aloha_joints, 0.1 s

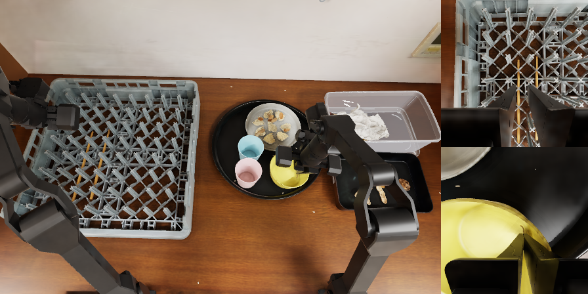R joints 3 116 84 -61 -9 10, 357 -197 24, -7 15 -99, -13 -98 -14, 0. L joints 32 127 132 -76 12 33, 434 477 200, 38 0 -92, -3 -100 -1, 13. Camera 56 40 805, 44 0 -90, 0 -100 -1
[0.562, 2.208, 2.310, -1.335, 0.203, 0.568, 0.15, 0.053, 2.031, 1.458, -1.063, -0.160, 0.169, 0.00]

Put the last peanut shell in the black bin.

[0.562, 2.208, 2.310, -1.335, 0.203, 0.568, 0.16, 0.048, 2.032, 1.449, -1.055, -0.168, 0.165, 0.00]
